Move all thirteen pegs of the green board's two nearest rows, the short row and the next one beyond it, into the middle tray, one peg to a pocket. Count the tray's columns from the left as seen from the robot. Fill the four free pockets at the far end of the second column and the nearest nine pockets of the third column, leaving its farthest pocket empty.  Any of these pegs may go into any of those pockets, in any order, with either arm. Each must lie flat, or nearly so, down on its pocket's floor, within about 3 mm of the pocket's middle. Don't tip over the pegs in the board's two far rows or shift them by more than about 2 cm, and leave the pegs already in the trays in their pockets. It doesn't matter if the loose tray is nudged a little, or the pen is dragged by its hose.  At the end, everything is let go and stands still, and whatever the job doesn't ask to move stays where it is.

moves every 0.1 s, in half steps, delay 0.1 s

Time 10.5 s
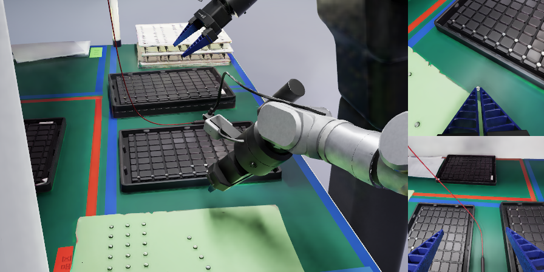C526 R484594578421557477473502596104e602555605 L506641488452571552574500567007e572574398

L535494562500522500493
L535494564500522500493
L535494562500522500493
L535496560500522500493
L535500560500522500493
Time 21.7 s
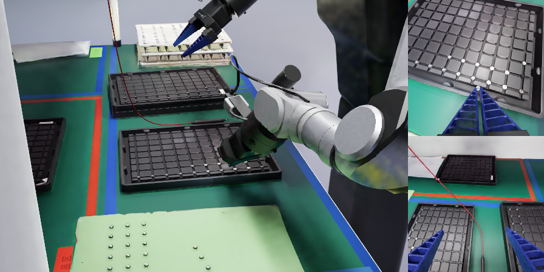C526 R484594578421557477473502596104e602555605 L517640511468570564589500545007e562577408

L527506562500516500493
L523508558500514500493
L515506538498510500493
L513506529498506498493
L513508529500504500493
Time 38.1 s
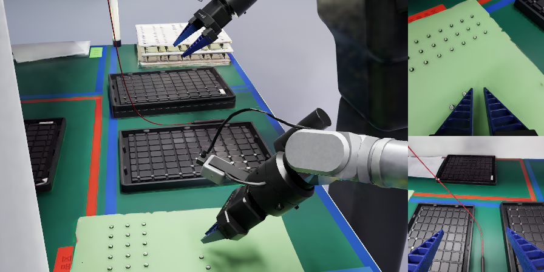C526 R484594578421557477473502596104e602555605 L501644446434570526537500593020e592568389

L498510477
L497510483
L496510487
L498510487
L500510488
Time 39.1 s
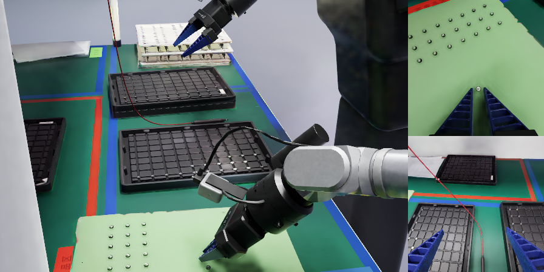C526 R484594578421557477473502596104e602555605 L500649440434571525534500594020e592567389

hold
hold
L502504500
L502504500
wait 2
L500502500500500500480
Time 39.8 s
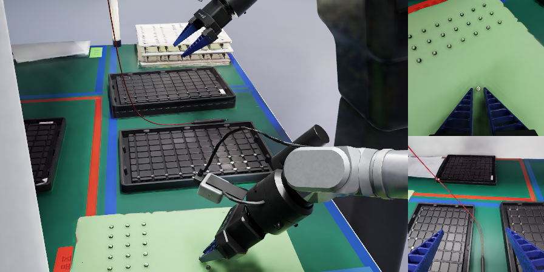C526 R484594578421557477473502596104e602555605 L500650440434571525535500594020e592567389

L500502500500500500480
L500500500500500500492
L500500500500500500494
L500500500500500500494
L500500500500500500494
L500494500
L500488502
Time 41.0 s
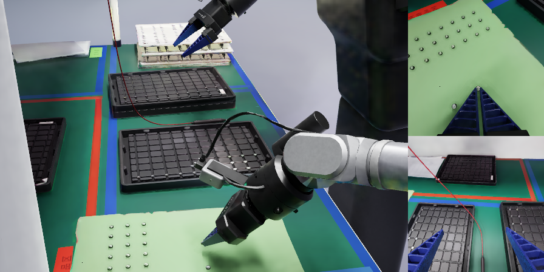C526 R484594578421557477473502596104e602555605 L502645449435571528539500592007e590568389

L502480572500518500493
L504484572502520500493
L504486572502520500493
L505488570500520500493
L504488572500520502493
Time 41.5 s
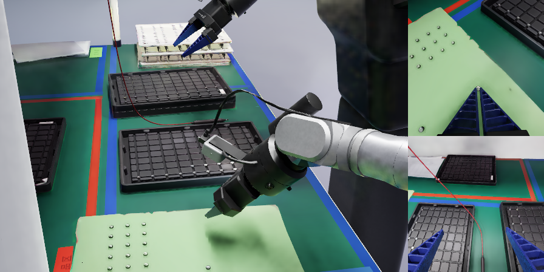C526 R484594578421557477473502596104e602555605 L503642466441571538554500584007e583571392

L506490573502520500493
L506492573502522500493
L503494568500522500493
L505496568500522500493
L505498566500522500493
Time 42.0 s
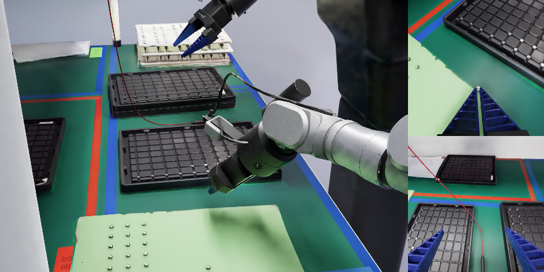C526 R484594578421557477473502596104e602555605 L505640483448570549568500573007e575573397

L505500566500522500493
L503498568500520500493
L503498568500520500493
L505500568500520500493
L505502566500520502493
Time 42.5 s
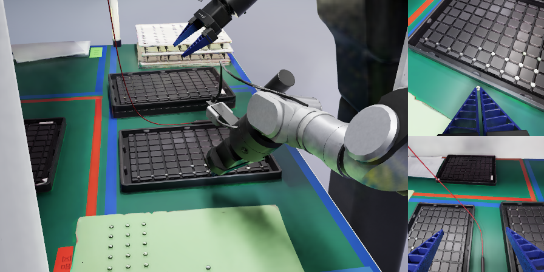C526 R484594578421557477473502596104e602555605 L506640501459571558581499558007e564575405

L505502568500518502493
L504504566500516500493
L504504564500516500493
L503506558500512500493
L502504541500508500493
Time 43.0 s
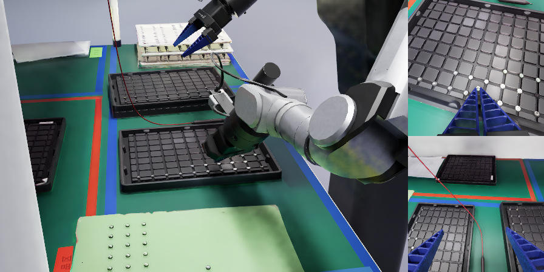C526 R484594578421557477473502596104e602555605 L508641518468570563589500545007e555576415

L502504531500506500493
L501506529
L501504529500504500493
L500504520
L499504516
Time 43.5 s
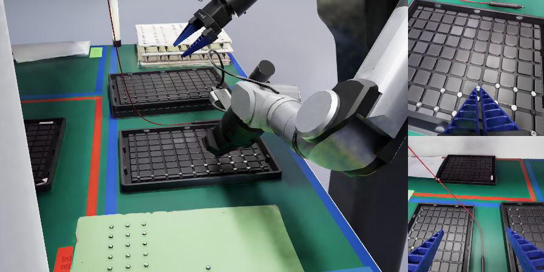C526 R484594578421557477473502596104e602555605 L509643526471570565591500541007e552577422

L499506514
L500506512
L500504510
L501506506
L500510502
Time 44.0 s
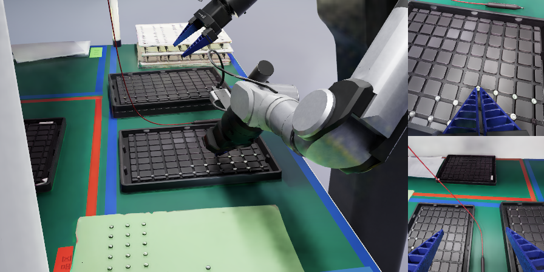C526 R484594578421557477473502596104e602555605 L509644529471570565591500541007e551578425

L500510500
L500504500
hold
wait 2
L498502500500500500506
L498504500
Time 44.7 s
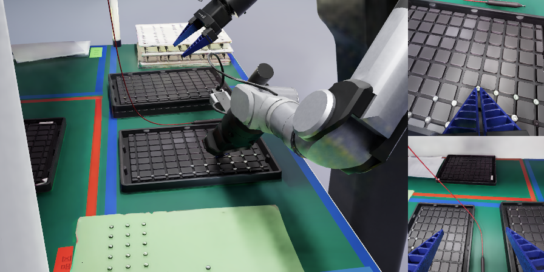C526 R484594578421557477473502596104e602555605 L509645529471570565591500541007e552579425

hold
hold
hold
hold
L500500500500500500514
L500500500500500500505
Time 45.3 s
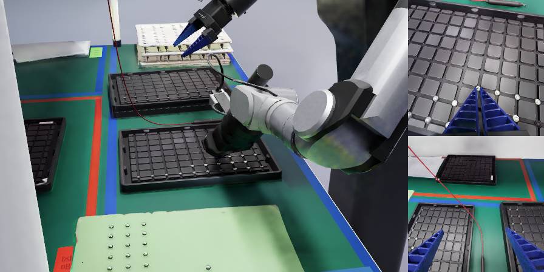C526 R484594578421557477473502596104e602555605 L509646529471570565591500541011e552579426

hold
hold
hold
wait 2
L500494498
L501488496
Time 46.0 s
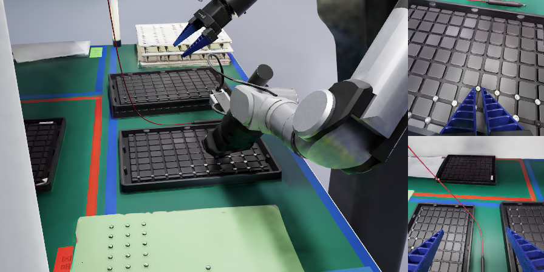C526 R484594578421557477473502596104e602555605 L509646529471570565591500541013e552578424

L498484481
L494482466500494500500
L494482448500490500508
L498484438502488500508
L493488431500486500505
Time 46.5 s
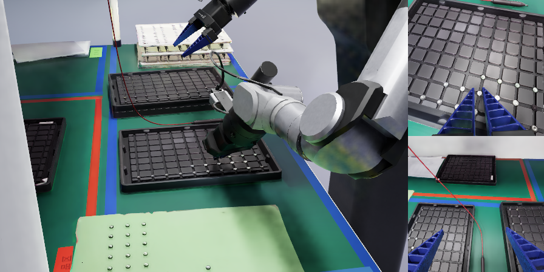C526 R484594578421557477473502596104e602555605 L508642519467570563589500546020e555577417

L497490432500484500500
L495490432500482500500
L497494432500482500500
L495492432502480500500
L495496430500478500500
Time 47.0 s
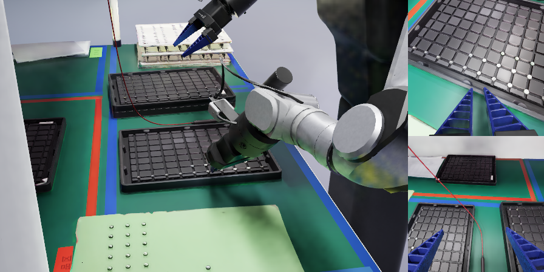C526 R484594578421557477473502596104e602555605 L507641502458571557581500559020e564576406

L495496432500478500500
L497496432500478500500
L495498430500478500500
L495498430500478500500
L495498430500476500500
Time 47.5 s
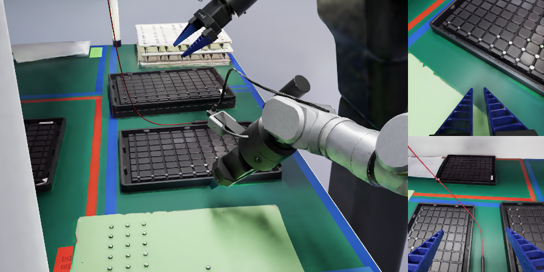C526 R484594578421557477473502596104e602555605 L506641484448571548568500574020e576574398

L497498432502476500500
L497500430500478500500
L495500430500478500500
L493500431500478500500
L495502430500478502500
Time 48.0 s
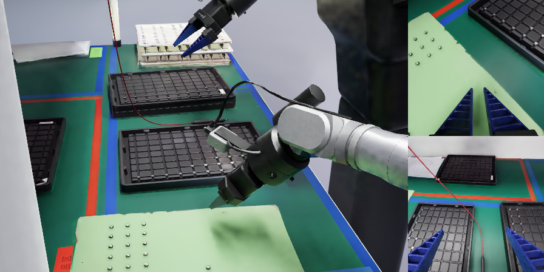C526 R484594578421557477473502596104e602555605 L505641468440571537553500585020e585572393

L495502430500480502500
L497506430500480500500
L493506429500482500500
L496510428500484500500
L496512428500484500500
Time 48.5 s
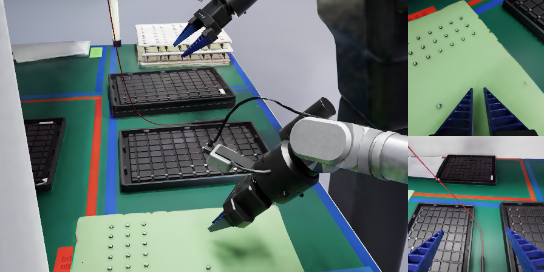C526 R484594578421557477473502596104e602555605 L504643449434570526536499593020e593568390

L496512436498486500500
L497508455498490500500
L497508465500494502500
L498510467
L499512465498496500500
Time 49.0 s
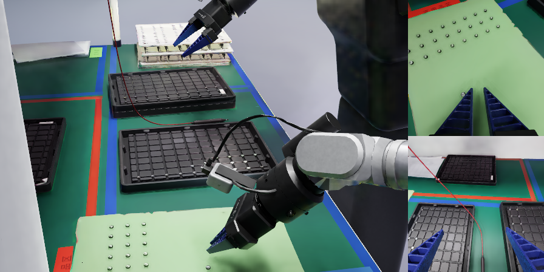C526 R484594578421557477473502596104e602555605 L503645439432570522530499595020e597566388

L497508473
L498508481
L499508484
L501508486
L500508488
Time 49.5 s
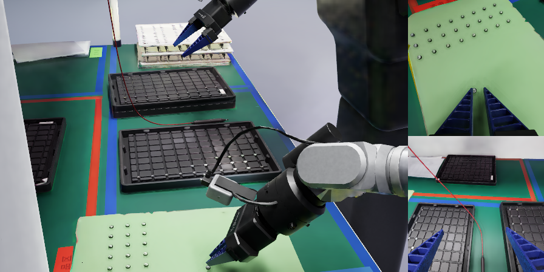C526 R484594578421557477473502596104e602555605 L503647435432570520529500596020e597565387

L500510490
L499512494
L498508498
hold
hold
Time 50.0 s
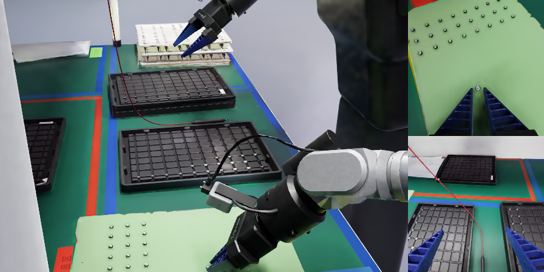C526 R484594578421557477473502596104e602555605 L503650433432571520528500596020e597565388

hold
hold
L500500500500500500480
L500500500500498500480
L500500500500498500492
L500500498500500500493
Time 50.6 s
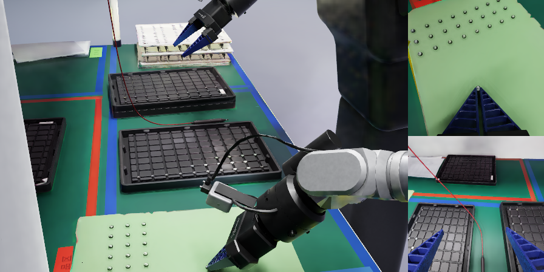C526 R484594578421557477473502596104e602555605 L503650433432570520528500596007e597565388

L500500498500500500493
L500500498500500500493
L500496500
L502490502
L501480516
L498474530500504500493
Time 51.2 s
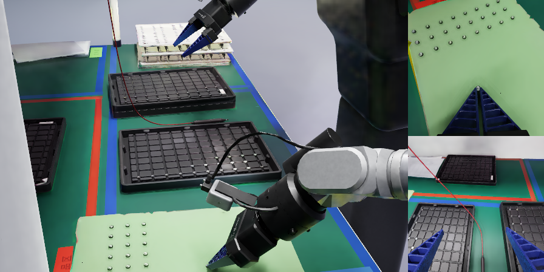C526 R484594578421557477473502596104e602555605 L503648434432571519528500596007e597566388

L496474552502510500493
L496476564502512500493
L496480571502514500493
L496482573500516502493
L498486571500518502493
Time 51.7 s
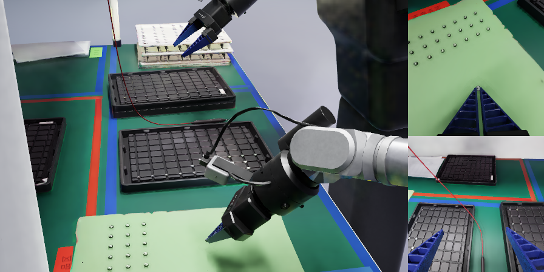C526 R484594578421557477473502596104e602555605 L503643448435571526537500593007e592567389

L498488573502520500493
L496490571502520500493
L496490571500520502493
L499494569500520500493
L497494569500520500493
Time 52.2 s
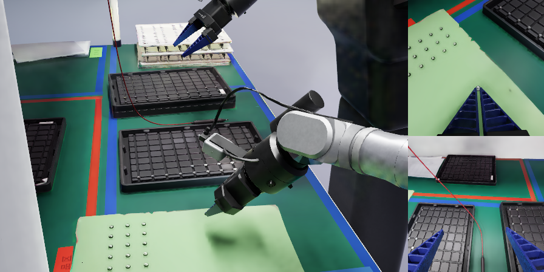C526 R484594578421557477473502596104e602555605 L503641466440571538553499585007e583571392

L495496568500520500493
L499496569500522500493
L497498567500522502493
L497498567500522502493
L499498569500522500493
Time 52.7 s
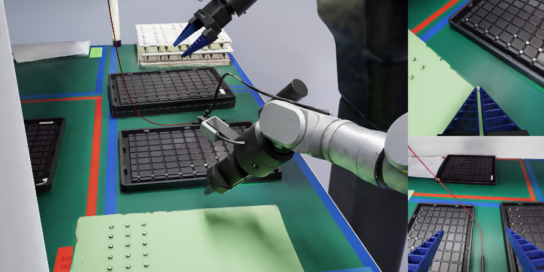C526 R484594578421557477473502596104e602555605 L502640482447570547566500575007e574573397

L497498569500520500493
L495500568500520500493
L497502567500520500493
L495500566500520502493
L497502567500518502493
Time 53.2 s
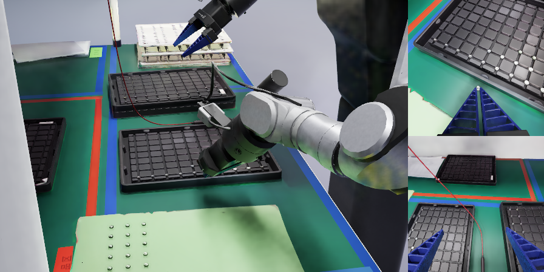C526 R484594578421557477473502596104e602555605 L502640501458571557580499560007e561575406

L497502569500518502493
L499504569500516500493
L495506566500514500493
L497506558500512500493
L497504538500508502493
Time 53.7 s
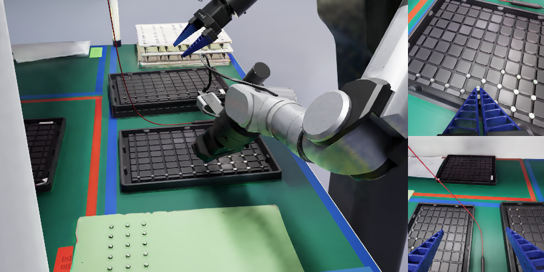C526 R484594578421557477473502596104e602555605 L502641518466570562587499549007e552575417

L498506530500506502493
L498508530
L498506530500504500493
L498504522
L497504516
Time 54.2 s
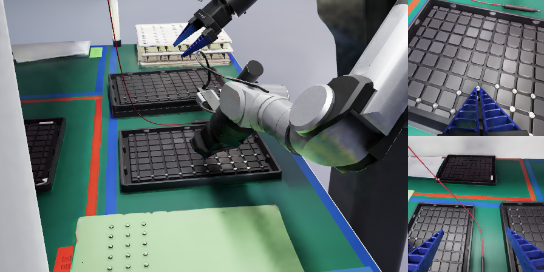C526 R484594578421557477473502596104e602555605 L501643525468570563589499546007e549576423

L499506514
L499506514
L500504512
L498502508
L497506504
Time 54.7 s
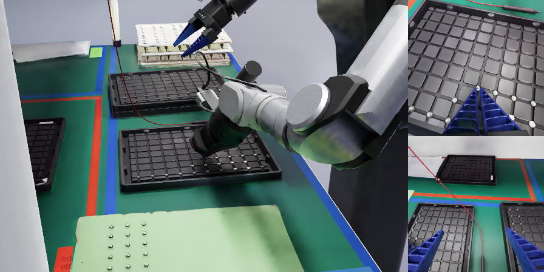C526 R484594578421557477473502596104e602555605 L501644527468570563589499546007e549577426

L499510504
L500508502
L502504500
hold
hold
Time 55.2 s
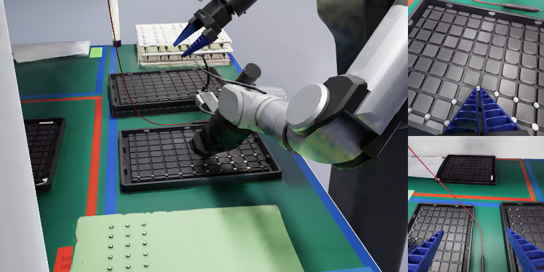C526 R484594578421557477473502596104e602555605 L501645528468570563589500546007e549577427

hold
hold
L500502502500502500506
L500504500
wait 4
L500500500500500500514
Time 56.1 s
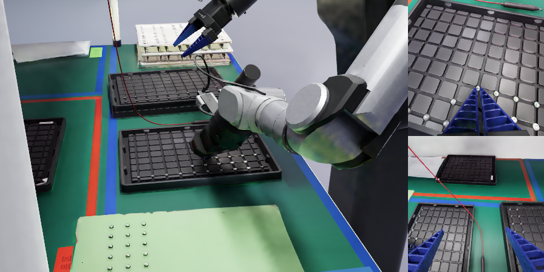C526 R484594578421557477473502596104e602555605 L501646528468570564589499545007e549577427

L500500500500500500505
hold
hold
hold
hold
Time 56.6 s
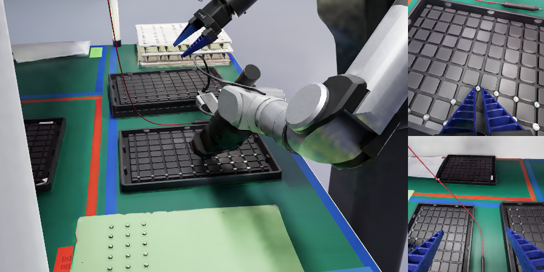C526 R484594578421557477473502596104e602555605 L501646528468570564589499545013e549577426

hold
L498494500
L498488498
L491482484500498500500
L485478471500496500500
L475480452500492500508
L472482446500488500508
L469488439500486500505
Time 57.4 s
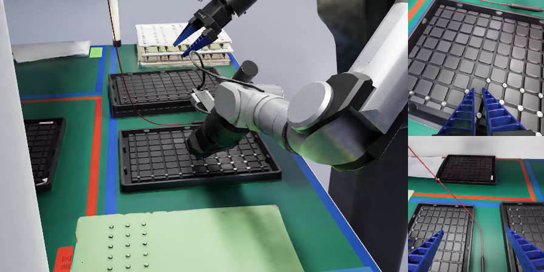C526 R484594578421557477473502596104e602555605 L497642520466571562587500549018e548574421

L471490439502488500500
L469492437502486500500
L469494437500484500500
L469496439500482500500
L469498437500482500500
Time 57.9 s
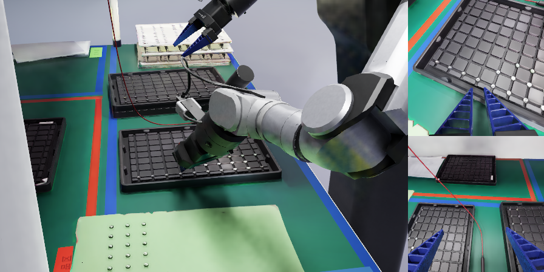C526 R484594578421557477473502596104e602555605 L489640502457571556579500561020e552572411

L471500437500484500500
L469500437500484500500
L467502437502482500500
L468504435502482500500
L470510433500484500500
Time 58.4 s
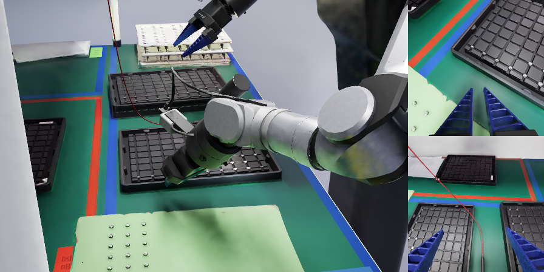C526 R484594578421557477473502596104e602555605 L481641486449570550570500572020e555570405

L468510433500484500500
L470514435500486500500
L473514442500488500500
L481510460498492500500
L486512469500494500500
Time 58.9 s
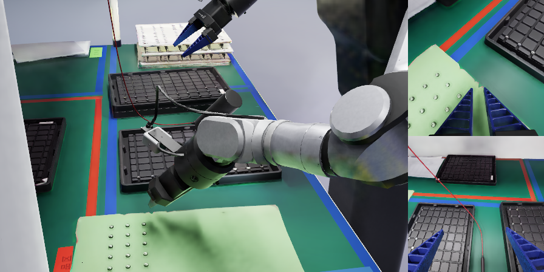C526 R484594578421557477473502596104e602555605 L475643473444570544562500578020e557568401

L487512473
L490514469498496498500
L492510478
L492510486500498500500
L494512489
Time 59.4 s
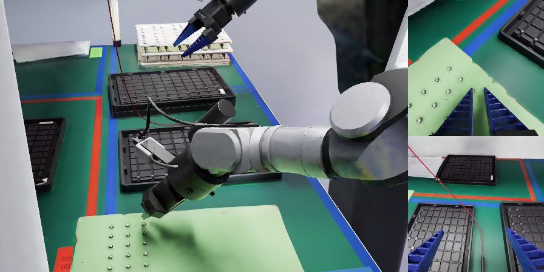C526 R484594578421557477473502596104e602555605 L471646467443570543560500580020e557567400

L498512491
L499510494
L498510498
L500512500
L502510502
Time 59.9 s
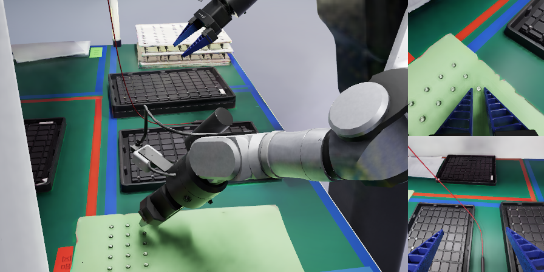C526 R484594578421557477473502596104e602555605 L471649465443571542560500580020e557568400

L500506500
L502502500
hold
hold
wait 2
L500500502500498500480
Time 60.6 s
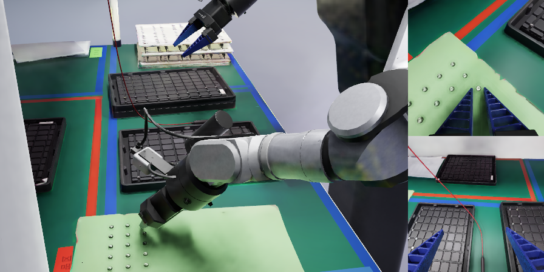C526 R484594578421557477473502596104e602555605 L471650465443571543560500580020e557568401

L500500502500498500480
L502500502500500500492
L500500500500500500494
L500500500500500500494
L498500500500500500494
L500494500
L500488500
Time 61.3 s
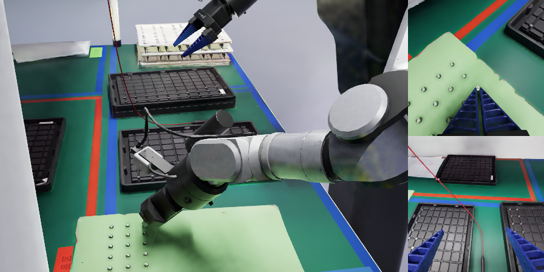C526 R484594578421557477473502596104e602555605 L471649466443571542559499580007e557568401

L504478513500502500494
L508472524500504502494
L512470543500508502494
L518476552500508500494
L520480563502510500494
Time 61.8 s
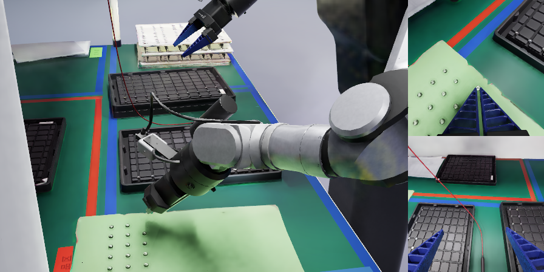C526 R484594578421557477473502596104e602555605 L474644473445571544563500578007e556568401

L522482565502512500494
L522488563500514500494
L522490565500514500493
L522492563500514500493
L522492563500516500493
